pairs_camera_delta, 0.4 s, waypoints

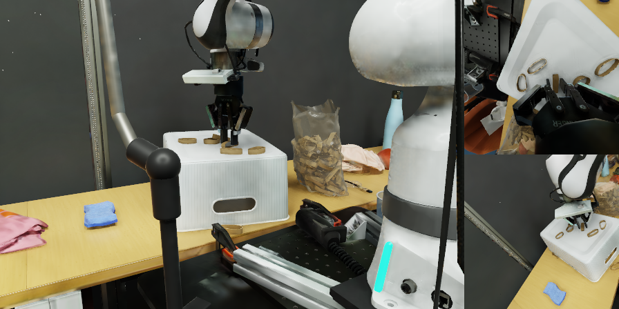R -8 -39 942, 1 98 22, -76 -14 64, 31. Camera 372, 0 -97 -25

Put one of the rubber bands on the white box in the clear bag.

position x=+0 y=+10 z=+9 rotation rx=+1.5 ry=-0.4 rz=+0.2 grip=+1
